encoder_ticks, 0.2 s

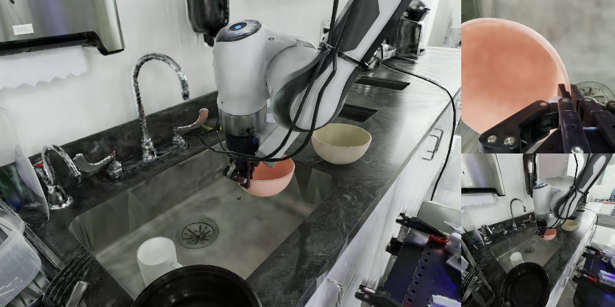R joints 9 11 8 -137 -29 148 36, 494 129 180, 13 -21 -97, -7 97 -22, 4. Camera 143 570 566, 58 -65 -49, -76 -65 -3
2154,2173,2144,490,1714,3736,2461,4

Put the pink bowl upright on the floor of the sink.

2167,2247,2115,505,1645,3795,2526,1
